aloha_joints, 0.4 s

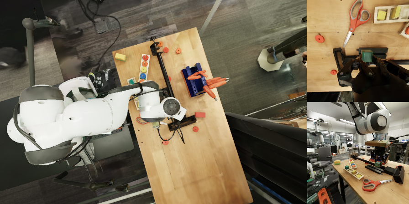R joints 0 5 -6 -140 3 145 -9, 486 -46 83, 0 2 -100, -1 100 2, 38. Camera 410 -55 1072, 1 6 -100, 97 -26 -1
[0.005, 0.079, -0.104, -2.440, 0.053, 2.534, -0.159, 0.46]

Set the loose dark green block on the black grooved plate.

[0.062, 0.144, -0.064, -2.403, 0.024, 2.560, -0.058, 0.01]
